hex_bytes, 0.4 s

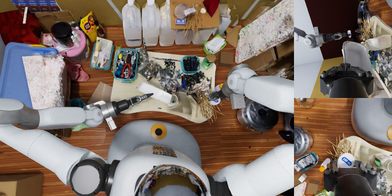R 350 960 225, 0 100 0, -99 0 -11, 56. L 22 893 234, 93 3 37, -9 98 15, 4. Camera 1128, 0 97 24, 100 0 0

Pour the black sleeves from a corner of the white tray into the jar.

800800800800800800D9473E84B7426EF7074B9FFF
